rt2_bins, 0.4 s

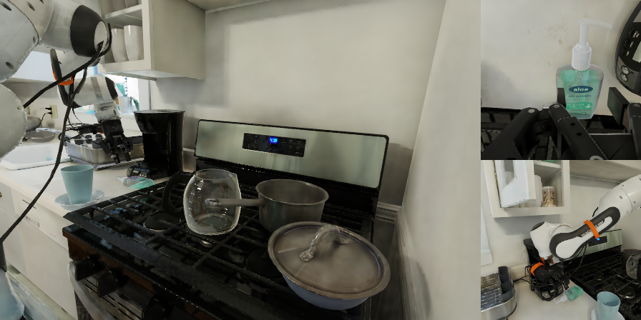R 526 407 107, 4 -34 -94, 99 12 0, 48. Camera -36 -499 350, 84 50 -22, 52 -85 5

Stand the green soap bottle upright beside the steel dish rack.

0 129 129 108 128 128 128 114
